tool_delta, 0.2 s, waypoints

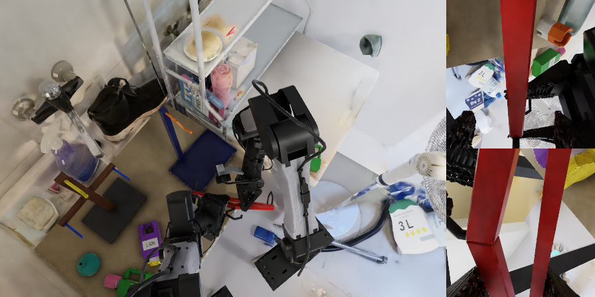R 60 832 177, -19 55 -81, -6 82 57, 41. L 1 807 165, 52 68 52, 20 -69 70, 59. Camera 987, 0 92 39, 100 0 0

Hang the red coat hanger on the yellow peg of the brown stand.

R500502499499500500459 L507504507500504500499
